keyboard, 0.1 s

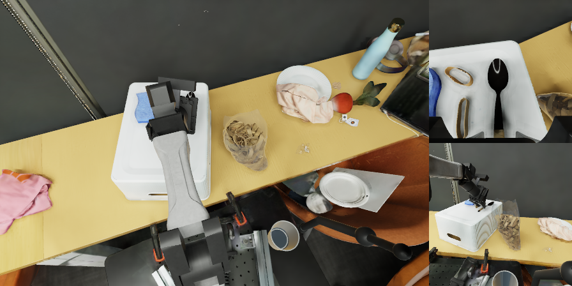R -93 646 395, 12 70 71, 99 0 -16, 43. Camera 827, 0 89 45, 100 0 0

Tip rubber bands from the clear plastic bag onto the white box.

> r6 s1 x1
